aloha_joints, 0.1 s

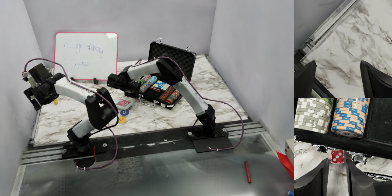R joints 58 134 105 -59 51 85, 333 18 30, 65 -39 -65, -50 -86 2, 23. L joints 46 46 44 -39 1 0, 167 478 169, 52 54 -66, 72 -70 -1, 61. Camera -797 143 928, 77 -13 -63, -17 -99 0
[0.802, 0.797, 0.768, -0.679, 0.014, 0.001, 0.71, 1.009, 2.340, 1.833, -1.023, 0.882, 1.483, 0.27]

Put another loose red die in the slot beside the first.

[0.802, 0.797, 0.768, -0.679, 0.014, 0.001, 0.72, 1.008, 2.347, 1.843, -1.024, 0.884, 1.490, 0.27]
